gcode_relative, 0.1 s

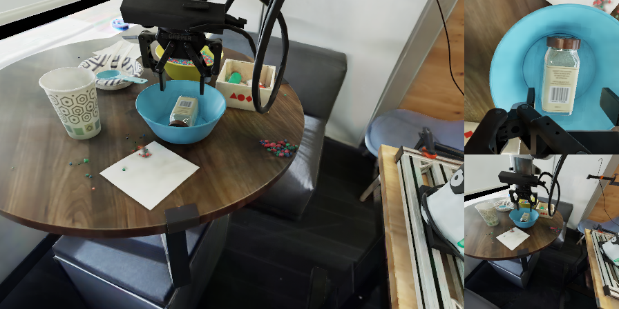R 601 79 94, -1 0 -100, 95 31 0, 71. Camera 366 515 372, 20 -72 -67, -93 -34 9

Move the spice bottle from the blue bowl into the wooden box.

G91 G1 X-0.3 Y1.0 Z-5.5 A-0.1 B0.1 C-0.3 S70.7
